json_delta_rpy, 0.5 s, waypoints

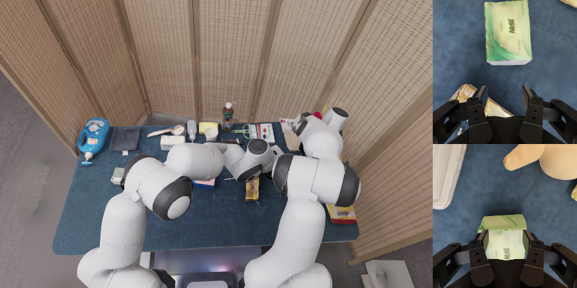R 547 -481 124, -10 14 -98, -87 -49 2, 48. L 457 -288 135, 13 -32 -94, -88 -47 3, 48. Camera -89 -22 1199, 56 -2 -83, 0 -100 2

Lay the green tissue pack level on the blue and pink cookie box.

{"right": {"position": {"x": 11.1, "y": -8.4, "z": 4.9}, "rotation": {"roll": 1.7, "pitch": 0.3, "yaw": 0.0}}, "left": {"position": {"x": 3.3, "y": -25.0, "z": -2.6}, "rotation": {"roll": 0.5, "pitch": -1.8, "yaw": 0.8}}}
